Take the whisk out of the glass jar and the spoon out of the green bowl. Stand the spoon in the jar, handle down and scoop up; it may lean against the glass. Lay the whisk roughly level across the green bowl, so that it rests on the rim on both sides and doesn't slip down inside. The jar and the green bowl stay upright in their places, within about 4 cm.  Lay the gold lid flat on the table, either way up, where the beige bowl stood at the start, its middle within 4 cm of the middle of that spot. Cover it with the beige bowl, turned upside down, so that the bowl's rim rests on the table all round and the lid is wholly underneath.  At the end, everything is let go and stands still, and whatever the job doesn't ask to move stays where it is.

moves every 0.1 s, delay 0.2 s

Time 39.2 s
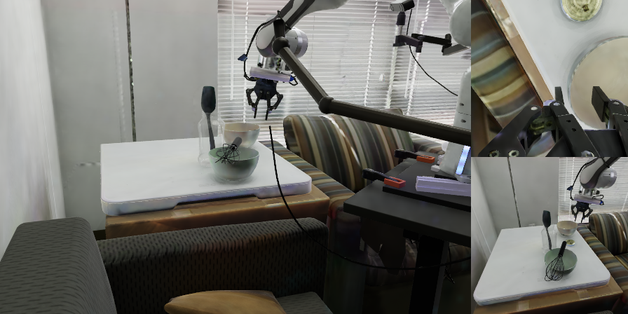C516 R520570628486599502402486513038e596451545

R497501498
hold
R501500502
hold
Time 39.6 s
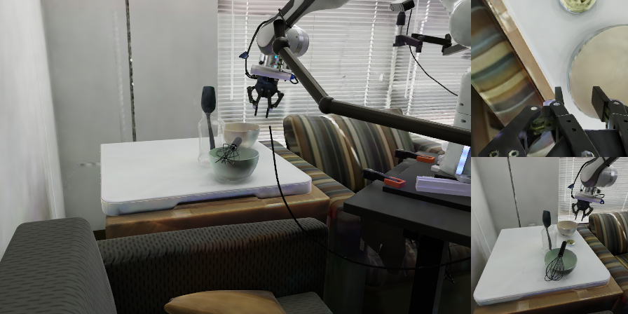C516 R521569630485599502402485514038e597451546

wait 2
R498515500
R495530501
R493538503
R493533504501499501500
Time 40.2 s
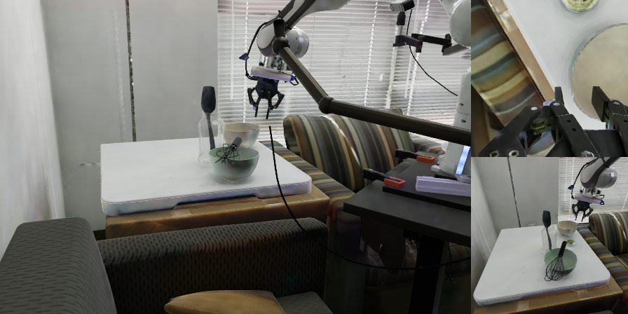C516 R521573630485599502402485514038e596453546

R497519503
R498512502
R499505501500500500462
R499502501500500500462
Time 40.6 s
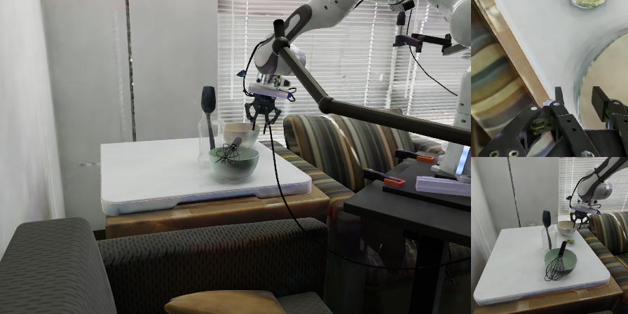C516 R519585631484599502402484513038e593462549

R500500500500500500466
R500500500500500500476
R500500500500500500486
hold
